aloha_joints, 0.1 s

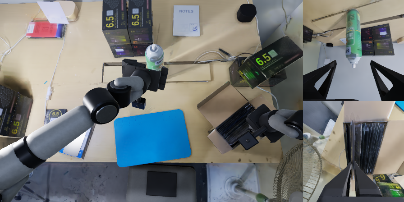R joints -62 64 -84 -94 -22 -12 -52, 375 -289 125, -1 0 -100, 78 63 -1, 7. L joints -36 47 -50 -116 -105 -25 -42, 540 77 230, 77 -17 -61, 21 98 0, 89. Camera 267 35 750, 29 5 -96, 6 -100 -4
[-0.630, 0.828, -0.880, -2.022, -1.828, -0.432, -0.731, 0.99, -1.074, 1.123, -1.461, -1.637, -0.384, -0.204, -0.908, 0.08]

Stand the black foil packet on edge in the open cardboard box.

[-0.630, 0.828, -0.880, -2.022, -1.828, -0.432, -0.731, 1.00, -1.063, 1.109, -1.455, -1.624, -0.389, -0.191, -0.901, 0.00]
